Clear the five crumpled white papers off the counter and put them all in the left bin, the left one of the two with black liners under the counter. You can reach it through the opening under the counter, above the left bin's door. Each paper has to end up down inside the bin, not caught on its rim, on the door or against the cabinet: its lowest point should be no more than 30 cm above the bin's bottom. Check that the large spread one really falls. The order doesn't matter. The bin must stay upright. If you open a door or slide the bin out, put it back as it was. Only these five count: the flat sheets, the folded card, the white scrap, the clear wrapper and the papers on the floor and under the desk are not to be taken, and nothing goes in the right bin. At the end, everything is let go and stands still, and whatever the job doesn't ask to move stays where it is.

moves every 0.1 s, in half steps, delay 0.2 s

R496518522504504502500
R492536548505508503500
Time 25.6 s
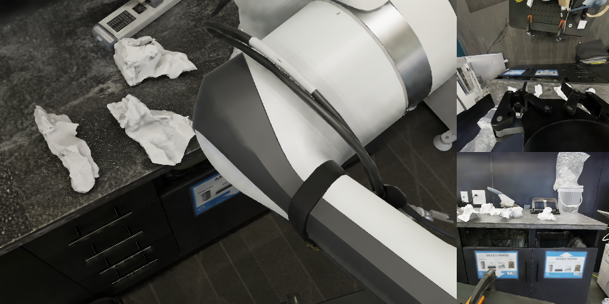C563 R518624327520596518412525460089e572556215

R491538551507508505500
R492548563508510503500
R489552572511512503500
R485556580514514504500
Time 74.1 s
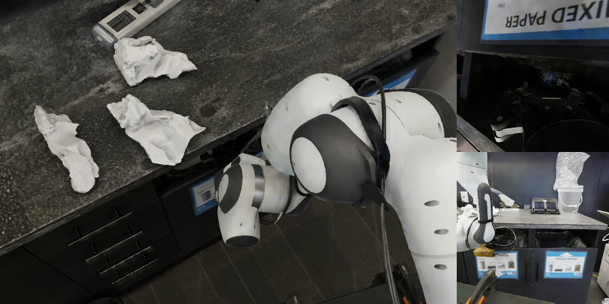C563 R492749396490528595403517485089e539620313

R522484419470498484500
R518482436475498487500
R514468431475498487500
R511462426475496487500
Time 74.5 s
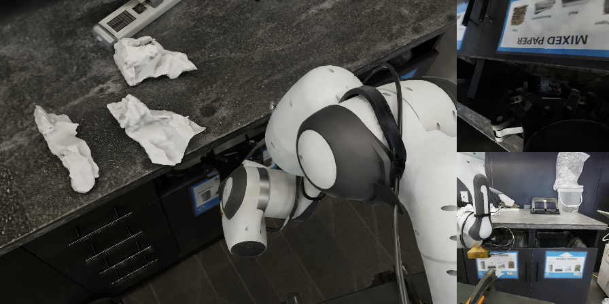C563 R495751385490541591404520480089e540612311

R508464434478496487500
R503448428478494485500
R497436422475492484500
R489420419473488481500
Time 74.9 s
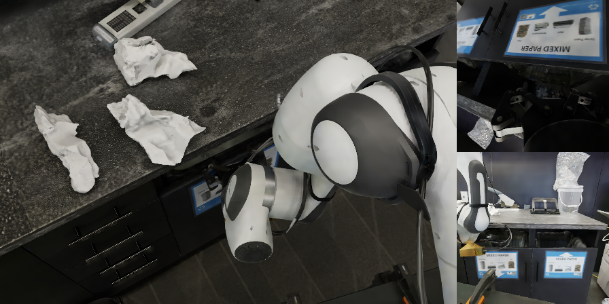C563 R496748375490552585406522475089e542602308

R483406418473484481500
R475386426473482481500
R470376433473480484500
R455362449471476486500
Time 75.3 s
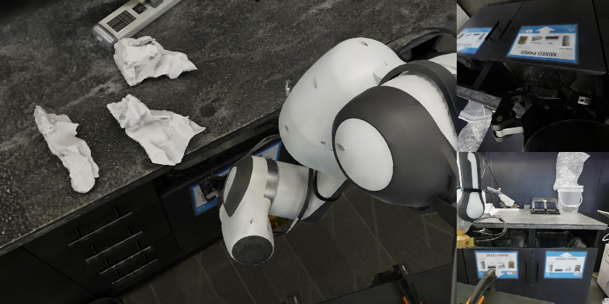C563 R494739362489566575409524466089e545589302

R444354464471472486500
R428358492475470490500
R417366512476468494500
R413390537480466499500
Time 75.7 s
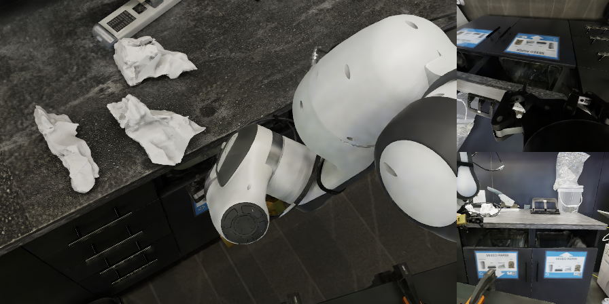C563 R486721353486578560415522452089e548575291

R408412556483466502500
R410436564488468505500
R413456564491470508500
R432476553494476505500
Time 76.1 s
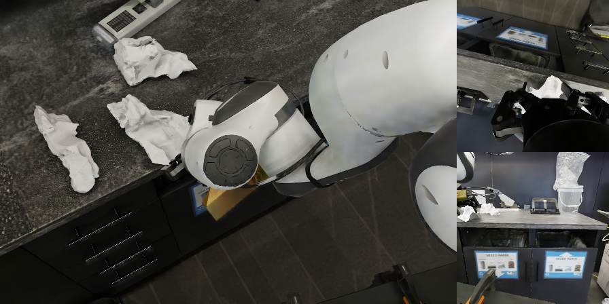C563 R474703355477585548423515437089e551569284

R433488554494476508500
R435492553494476508500
R435494553494476508500
R439494552494480508500
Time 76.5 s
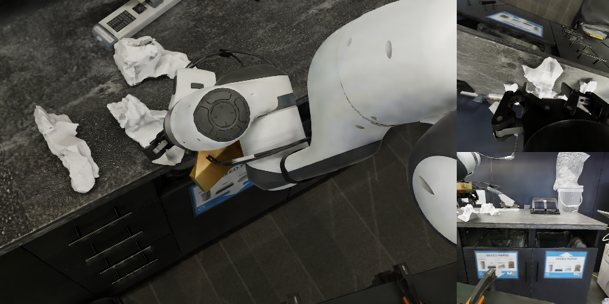C563 R464695361469585542431509429089e552570286

R446498545494482508500
R454500541495486507500
R462502539497488505500
R470504535496490504500
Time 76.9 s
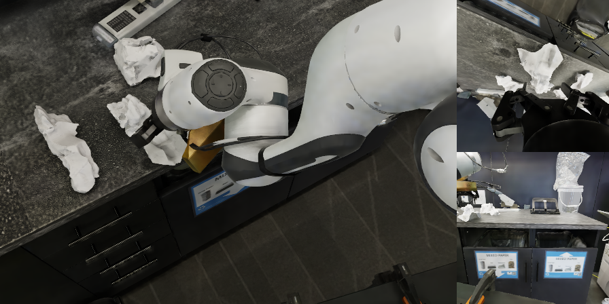C563 R456692365461585536437504422089e555574292

R473502532497492503500
R475502533496494501500
R477502531497494500500
R477502531497494500500
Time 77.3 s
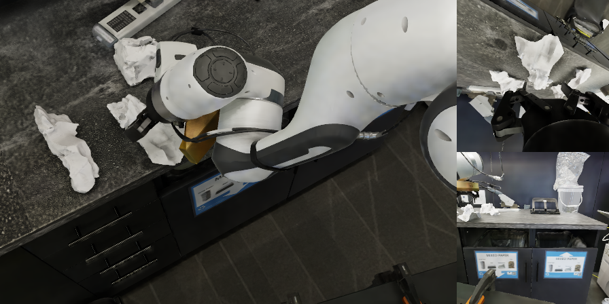C563 R452691368456583533441501419089e557577296

R484504527
R490506528
R496508525
R497508524
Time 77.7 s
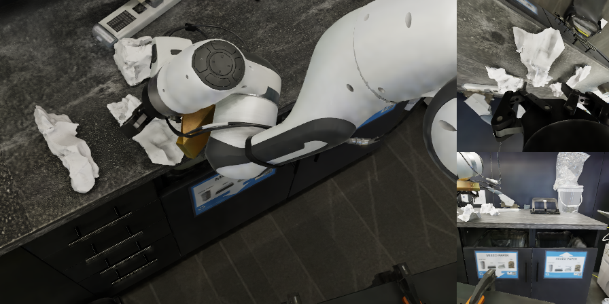C563 R450691369454583532443500418089e559579298

R497506521
R497506521
R498504518
R498504513
